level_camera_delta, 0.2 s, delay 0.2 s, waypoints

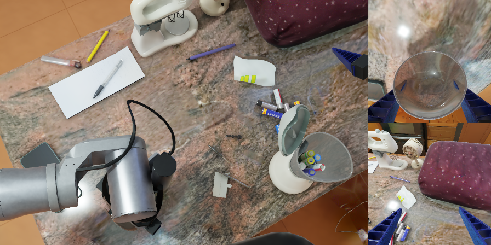R 338 667 355, -50 60 63, 79 2 61, 103. L -120 841 21, -10 99 -13, 78 0 -63, 85. Camera 886, 0 97 26, 100 0 0

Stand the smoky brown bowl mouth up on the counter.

L516472530525500480459
